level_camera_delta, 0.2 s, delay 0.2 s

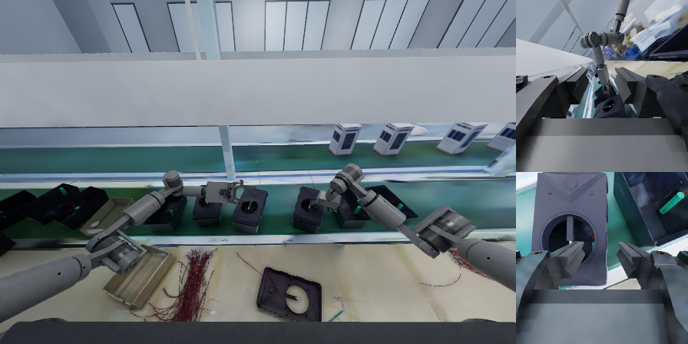R 345 730 575, 17 89 42, 93 -1 -37, 50. L -28 527 493, 100 -3 -9, -5 65 -75, 39. Base. Camera 902, -1 64 77, 100 1 0

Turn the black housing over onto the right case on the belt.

R494467485500500500501 L500500500500500500501 B500500500
